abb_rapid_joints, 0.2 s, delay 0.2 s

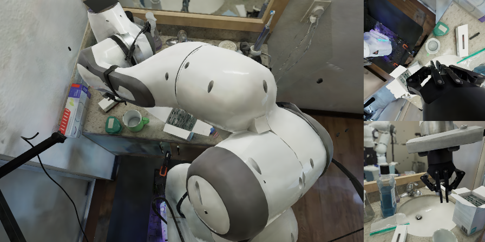R joints -81 23 113 -134 -20 111 97, 366 205 197, -21 -7 -98, 77 60 -21, 14. Camera 43 26 909, 33 1 -94, 8 -100 1
MoveAbsJ [-81.1,22.7,113.1,-134.4,-19.6,110.7,96.7], vmax, fine, tool0;
g_MoveTo 13.6;

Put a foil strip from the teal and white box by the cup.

MoveAbsJ [-87.0,29.3,117.5,-133.5,-28.7,100.4,85.8], vmax, fine, tool0;
g_MoveTo 13.5;
